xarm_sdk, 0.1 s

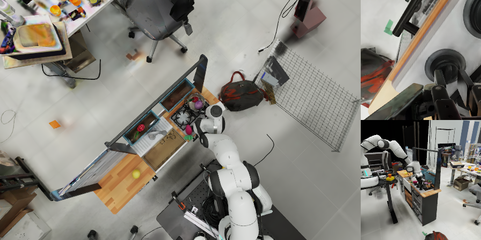R 614 -405 47, 13 -11 -99, 79 61 4, 21. Camera 509 -46 1499, 14 -12 -98, -66 -75 0
arm.set_servo_cartesian([614.3, -405.3, 47.3, 177.9, 9.5, 127.1])
arm.set_gripper_position(202)

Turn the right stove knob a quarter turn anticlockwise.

arm.set_servo_cartesian([614.4, -406.5, 44.1, 177.4, 9.6, 126.4])
arm.set_gripper_position(206)
